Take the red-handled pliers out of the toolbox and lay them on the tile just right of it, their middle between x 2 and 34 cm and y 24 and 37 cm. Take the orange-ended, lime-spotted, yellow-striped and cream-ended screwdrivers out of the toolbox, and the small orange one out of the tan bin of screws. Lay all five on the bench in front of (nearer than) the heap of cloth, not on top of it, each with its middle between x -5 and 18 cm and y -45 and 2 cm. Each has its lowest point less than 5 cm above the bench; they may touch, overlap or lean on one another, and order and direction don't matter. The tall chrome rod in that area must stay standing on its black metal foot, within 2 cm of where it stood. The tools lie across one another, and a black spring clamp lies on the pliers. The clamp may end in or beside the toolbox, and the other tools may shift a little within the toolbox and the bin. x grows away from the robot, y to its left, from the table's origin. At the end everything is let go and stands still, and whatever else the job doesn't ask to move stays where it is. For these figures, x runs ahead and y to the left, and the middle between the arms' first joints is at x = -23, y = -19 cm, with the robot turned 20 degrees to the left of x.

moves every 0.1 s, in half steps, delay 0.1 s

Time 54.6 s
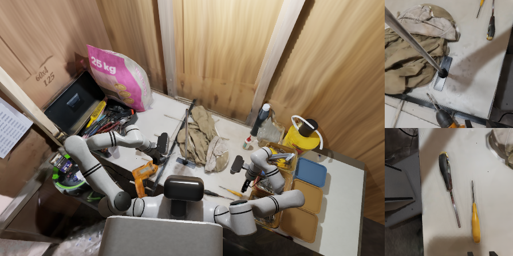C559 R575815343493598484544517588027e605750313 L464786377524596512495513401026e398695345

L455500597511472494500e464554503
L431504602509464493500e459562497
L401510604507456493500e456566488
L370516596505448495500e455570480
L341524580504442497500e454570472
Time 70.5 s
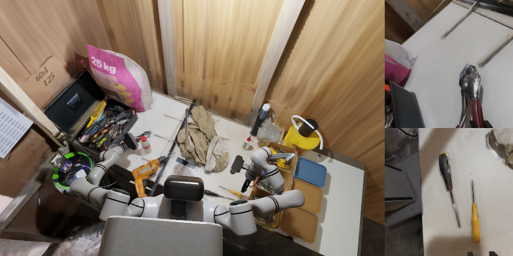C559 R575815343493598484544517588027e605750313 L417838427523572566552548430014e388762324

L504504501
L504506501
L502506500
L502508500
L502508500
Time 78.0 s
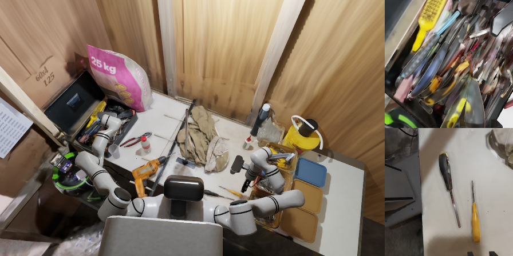C559 R575815343493598484544517588027e605750313 L379816414467593517594531514042e396743349

L498508500
L496508501
L496506499
L498506500
L498508500
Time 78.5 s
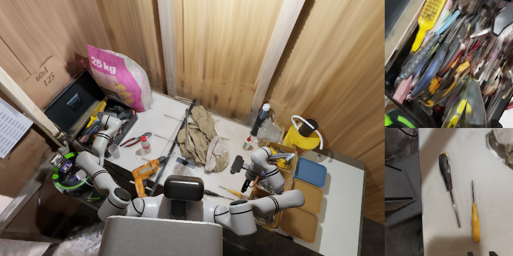C559 R575815343493598484544517588027e605750313 L378817415467593517594531514042e396743349

L496508501
L496506501
L498504500
L498506500
L498508500
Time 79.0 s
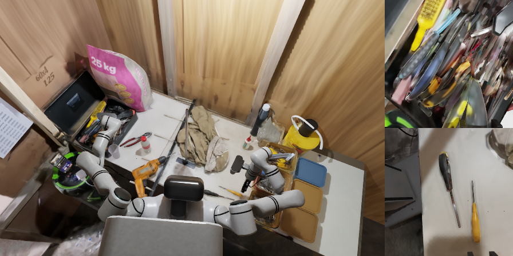C559 R575815343493598484544517588027e605750313 L378819415467593517594531514042e396744349

L498508500
L496508501
L496506499
L498506498
L498508500
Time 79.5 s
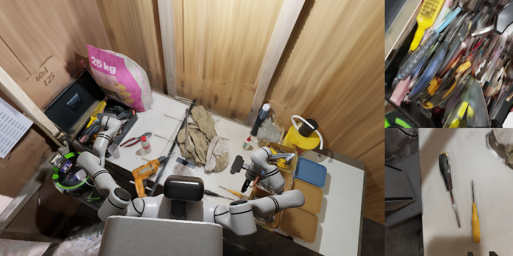C559 R575815343493598484544517588027e605750313 L377820415467593517594531514042e397745349

L496508501
L496506501
L498506500
L498506500
L498504500
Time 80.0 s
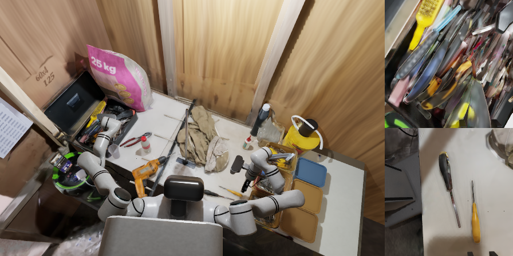C559 R575815343493598484544517588027e605750313 L377822415467593517594531514042e397745349

hold
hold
hold
L500500500500500500460
L500500500500500500460
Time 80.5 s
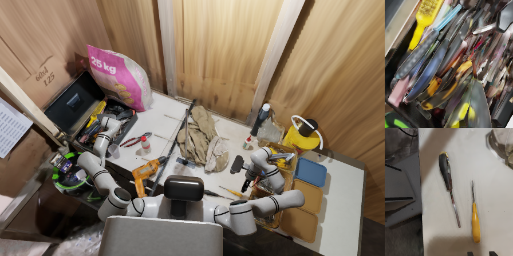C559 R575815343493598484544517588027e605750313 L376822415467593517594531514033e397745350

L500500500500500500468
L500500500500500500468
L500500500500500500468
L500494500
L500488500
L500484500
L498482502
L498486502
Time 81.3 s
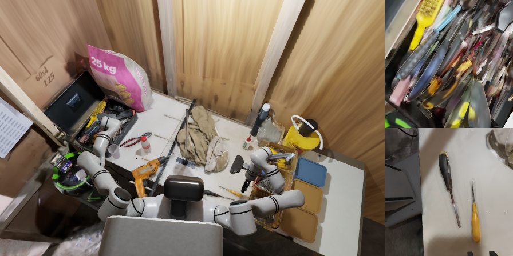C559 R575815343493598484544517588027e605750313 L377820415467593516594531513033e397745350

L498492502
L498494502
L498496502
L498496502
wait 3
L501494492
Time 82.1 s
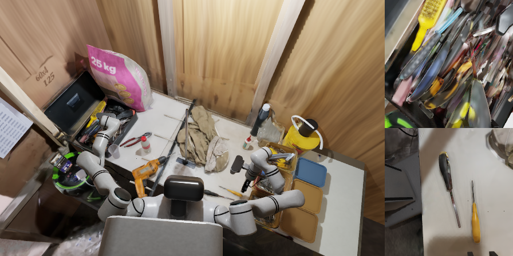C559 R575815343493598484544517588027e605750313 L377819415467593516594531514033e396744349

L502490484
L501490476
L500490472
L498492472
L498492472
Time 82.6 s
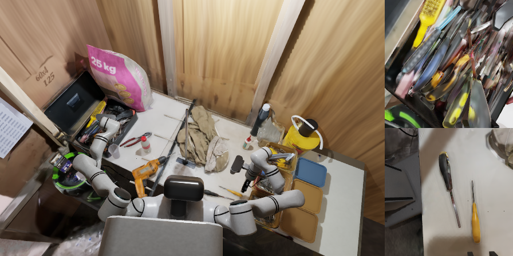C559 R575815343493598484544517588027e605750313 L378816410467593517594531513033e392744346

L498492470
L498492468
L498492468
L498492468
L496492468
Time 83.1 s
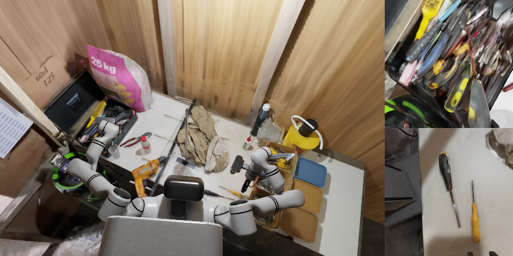C559 R575815343493598484544517588027e605750313 L379813403467593517594531513033e388744341

L497496480
L497496480
L498494472
L500492468
L498492468
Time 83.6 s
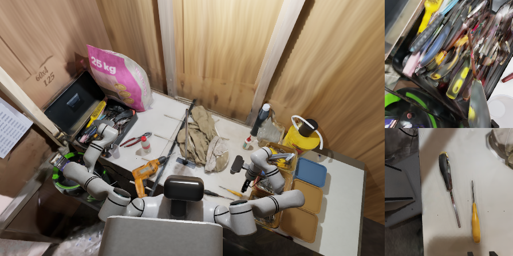C559 R575815343493598484544517588027e605750313 L380811398467593517594531513033e385744337

L498492468
L497492466
L495496476
L498478468
L502458453
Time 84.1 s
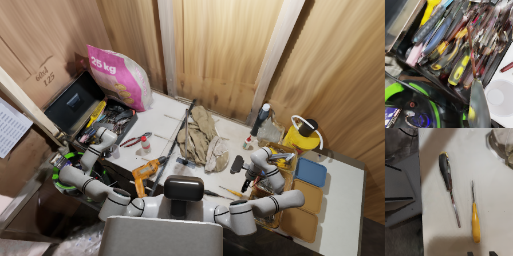C559 R575815343493598484544517588027e605750313 L380808391467593517594531513033e382742334

L497436466
L496422486
L498448500
L498484502e496480503
L499502496e498490498
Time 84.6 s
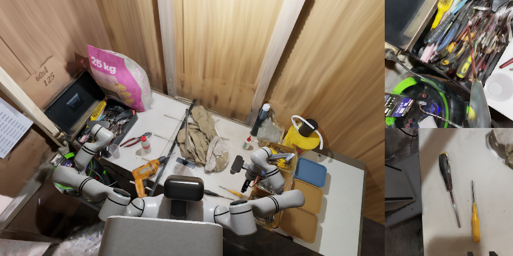C559 R575815343493598484544517588027e605750313 L380795387467593517594531513033e380736333

hold
hold
hold
L513496504498508498490e503496506
L545480520498530498490e506488515
L585456535500556502490e512474529
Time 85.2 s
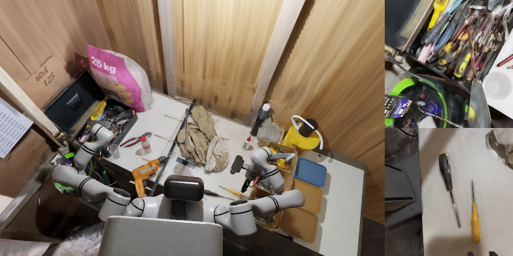C559 R575815343493598484544517588027e605750313 L384793389469593519595531504033e381733335

L620436538501582506490e519460540
L639424530499600510490e526450545
L643420513498608518490e530444546
L636424492500610526490e534438542
L618432474502608532490e535438534
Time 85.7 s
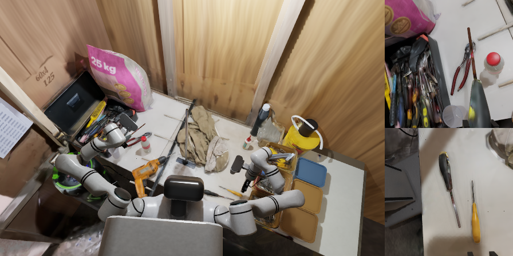C559 R575815343493598484544517588027e605750313 L419775393485591539556540428033e387722344

L590444464503598536490e532442526
L562456463503580536490e529448520
L539468473502560530490e524460513
L520482483502536518490e513476506
L507492493501512506490e504490501
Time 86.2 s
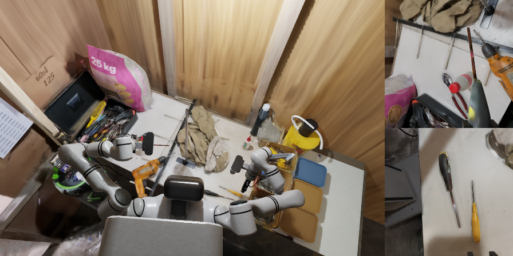C559 R575815343493598484544517588027e605750313 L434766385490587549488547413033e393711349

hold
hold
hold
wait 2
L504506499498502500490e500504502
L520524497492508497490e501514504
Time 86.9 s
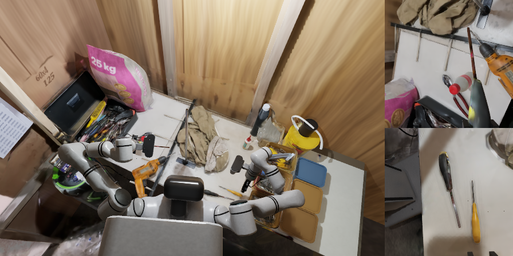C559 R575815343493598484544517588027e605750313 L434766385490587548487547413033e393712349

L544546496483514490490e499528506
L563568491476518483490e499542508
L580582491473520477490e499556508
L589594490470524474490e501566508
L596600491472524470490e501576504
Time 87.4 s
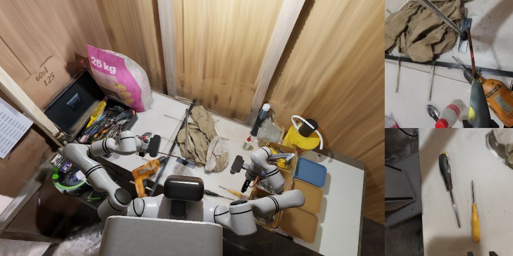C559 R575815343493598484544517588027e605750313 L451783384510595529475531408033e394722351

L598604491475522467490e502582500
L596606493481522466490e505586493
L588606496486518468490e506586487
L580608497492514469490e510584483
L572606496496514472490e511582476
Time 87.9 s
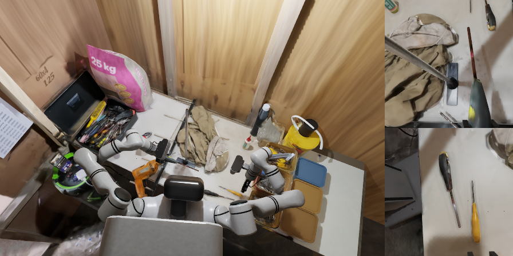C559 R575815343493598484544517588027e605750313 L473810384540591511464527410033e395741349

L561600492499512476490e515576474
L555592491503508479490e514568472
L545580488504506483490e512558472
L535566487504506487490e513548476
L527548488505504489490e509534481
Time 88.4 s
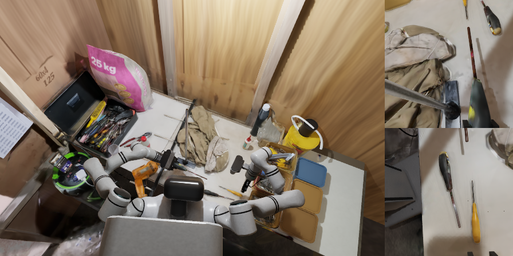C559 R575815343493598484544517588027e605750313 L484833382554584510460535415033e398757343

L519526491503502494490e506520487
L510508497e503510496
L508500499
L506500499
L506500499
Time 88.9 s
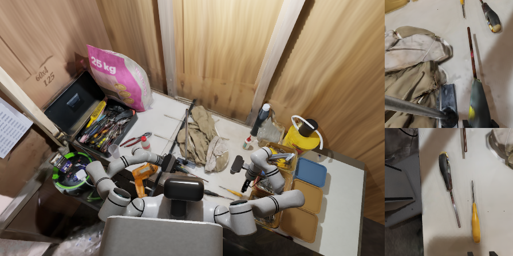C559 R575815343493598484544517588027e605750313 L486837381556582510460537416033e399760341

L504498499
L504498499
L504498497
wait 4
L500504500
L500506500
L500508500
L500508500
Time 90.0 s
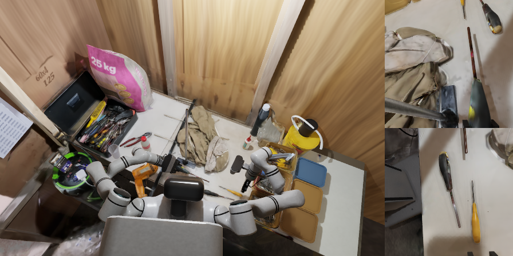C559 R575815343493598484544517588027e605750313 L487837381557582510461538416033e399761341

L498510500
L498508500
L500506500
L500506500
L500508500
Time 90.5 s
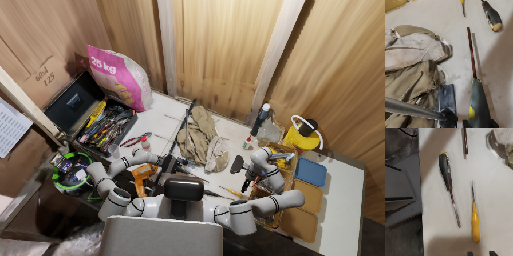C559 R575815343493598484544517588027e605750313 L487839381557582510461538416033e400762341

L500508498
L500508498
L498506500
L498506500
L498508500
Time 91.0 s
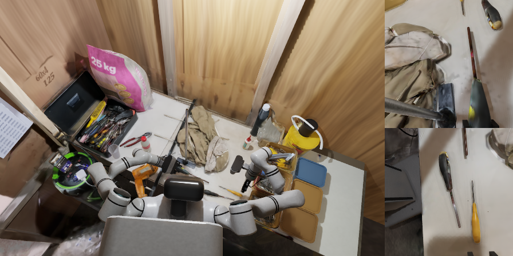C559 R575815343493598484544517588027e605750313 L487841381557582510461538416033e400762340

L500510500
L500508500
L500508498
L500508498
L500500500
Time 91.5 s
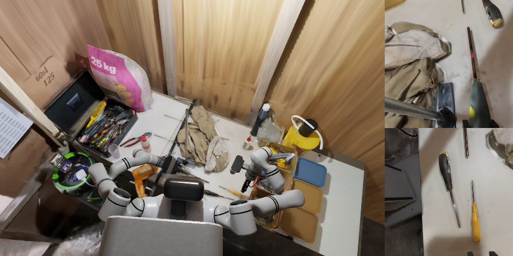C559 R575815343493598484544517588027e605750313 L487842382557581511461538416033e401763340

L500500500500500500490
hold
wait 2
L498498500500500500514
L498496500500500500511
L490484499500500500509
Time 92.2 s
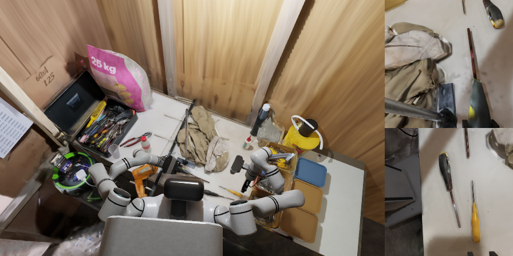C559 R575815343493598484544517588027e605750313 L488841381557581511461539416042e400762340

L479474497
L478440499498498502485
L480408499499496504485
L458408500496490513490
L430426491491482521500
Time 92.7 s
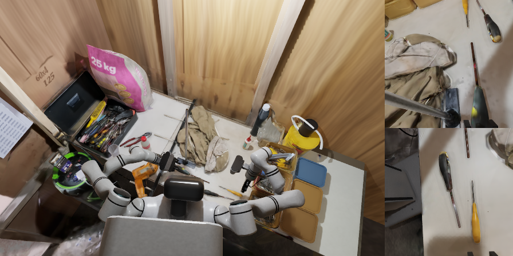C559 R575815343493598484544517588027e605750313 L483825380555583510464534413028e394753342

L416432489489478526500
L414434487489478526500
L412434490487478526500
L414432487487476526500
L416432487487476526500
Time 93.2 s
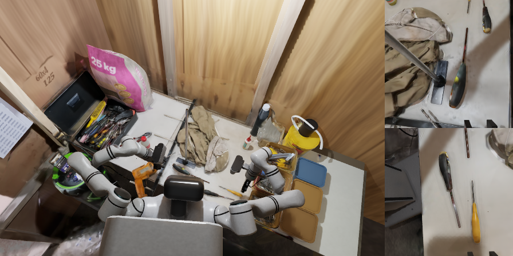C559 R575815343493598484544517588027e605750313 L462807375533594508480516403028e388735344

L416432487487478526500
L449458497494486515500
L484486502501496504500
hold
hold
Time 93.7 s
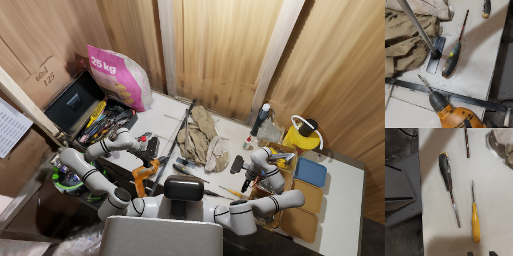C559 R575815343493598484544517588027e605750313 L451799374522597506488509401028e387724344

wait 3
L492498517502492500500e498502498
L466494561506472497500e490510487
L418490610512444496500e478518475
L361492634514422498500e471526462
L301496626512408500500e467530452
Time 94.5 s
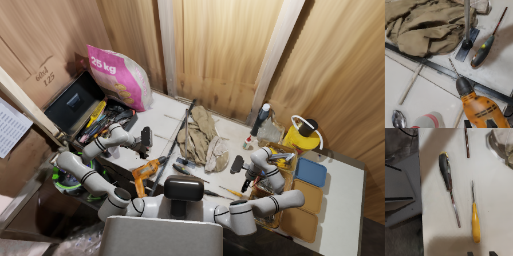C559 R575815343493598484544517588027e605750313 L436796395520596522525517405028e383727339

L256504589508400501500e468530446
L240516535502402502500e470526443
L256524486496412503500e477522447
L305524462496432503500e482516458
L382518463496460503500e490510473
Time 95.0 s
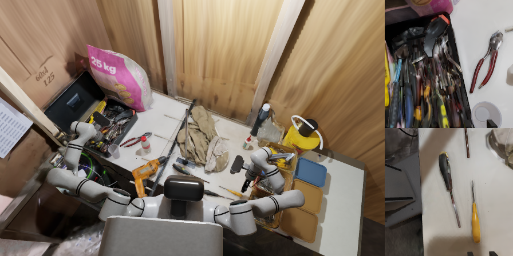C559 R575815343493598484544517588027e605750313 L375798404494595532586521453028e377732328

L455510482498484500500e497504490
L495504495
hold
hold
hold
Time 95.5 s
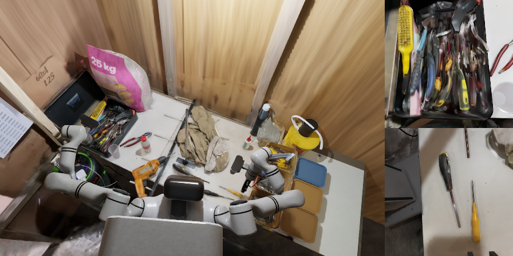C559 R575815343493598484544517588027e605750313 L369799401492595531589521459028e377735327

hold
L502514514500496500500e506508513
L502546544502486502500e521524538
L506578578505480507500e539540563
L519590592506484513500e555544575
L530574589506492515500e558536571
L529544563506498511500e545524548
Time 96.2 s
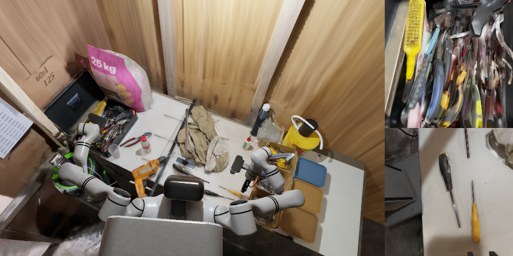C559 R575815343493598484544517588027e605750313 L370817418479592532592530474028e384741337

L516516530503502506500e521510519
L503504506
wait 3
L498502500
L498504502
L499506504
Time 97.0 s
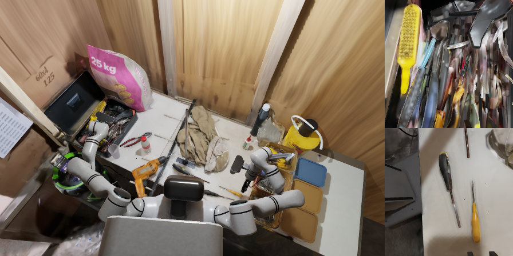C559 R575815343493598484544517588027e605750313 L372819422477591533591532474028e389743342

L499508504
L500506502
L500506502
L498506502
L498508502
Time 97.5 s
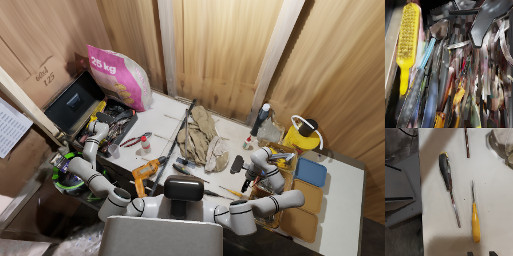C559 R575815343493598484544517588027e605750313 L372821423477591533591532474028e389744343

L499508504
L500506502
L500504502
L500506502
L498508502
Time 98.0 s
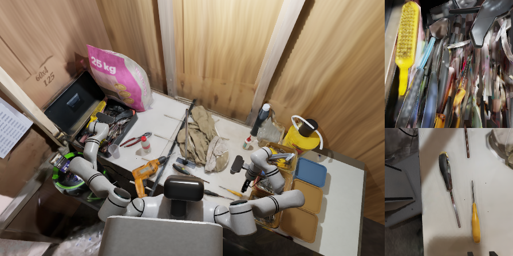C559 R575815343493598484544517588027e605750313 L371822423477591533591532474028e390744343

L499508504
L500506502
L500504502
L499506504
L499506504
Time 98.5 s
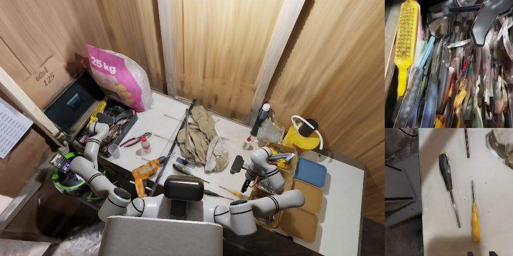C559 R575815343493598484544517588027e605750313 L371824424477591533591532474028e391745344

L500508502
L500508502
L500508502
L500500500
L500500500
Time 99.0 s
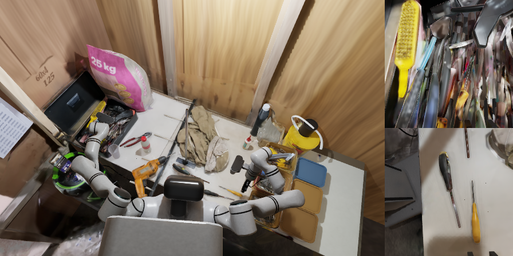C559 R575815343493598484544517588027e605750313 L370824425477591534591533474027e392745345

L500500498
L502498498
hold
hold
L497498494
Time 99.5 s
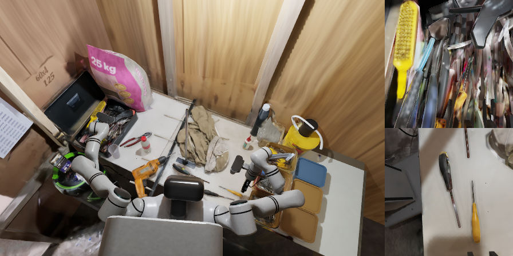C559 R575815343493598484544517588027e605750313 L371824425477591534591532474027e391745345

L499500492
L499500494
L498500498500498500473
L498498498500498502473
L499502496500500500485
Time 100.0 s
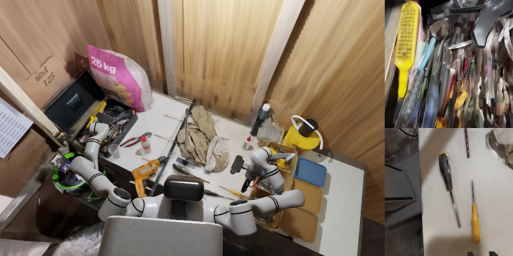C559 R575815343493598484544517588027e605750313 L371823424476591534591533475015e391745344

L499504496498500500486
L499502496500498500486
L499498496
L499494496
L499492496
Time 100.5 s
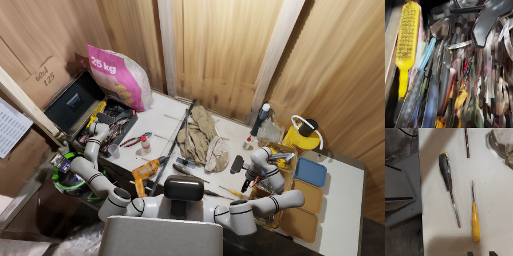C559 R575815343493598484544517588027e605750313 L371823424476591534591533474015e390745343

L500490500
L500492502
L501494506
L499494506
L499494506
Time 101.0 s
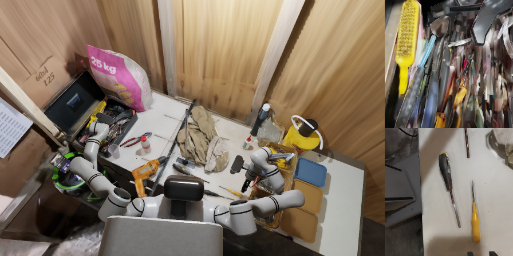C559 R575815343493598484544517588027e605750313 L371823423476591533591533474015e390745343

L501494506
L501494506
L499496506
L499496504
L501498504
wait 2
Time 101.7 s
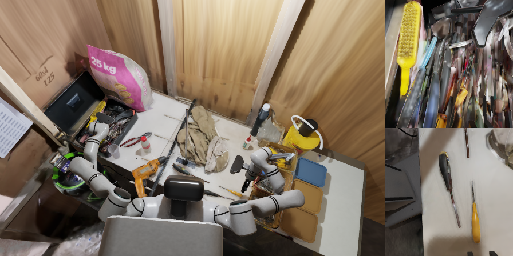C559 R575815343493598484544517588027e605750313 L371822424476591534591533475015e390744343

hold
hold
L497496492
L496492484
L490492473
L488492469
